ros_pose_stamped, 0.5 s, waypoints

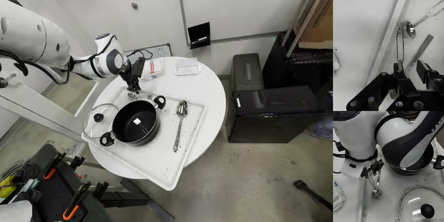R 680 110 79, 1 1 -100, -89 -46 -1, 30. Camera 391 -463 604, 35 49 -80, 52 -81 -26
pose: {position: {x: 0.6804, y: 0.1097, z: 0.0786}, orientation: {x: -0.855, y: 0.519, z: -0.004, w: 0.005}}
gripper: {position: 0.0297}

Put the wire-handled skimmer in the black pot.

pose: {position: {x: 0.6890, y: 0.1115, z: 0.0160}, orientation: {x: -0.873, y: 0.487, z: 0.002, w: 0.000}}
gripper: {position: 0.0296}
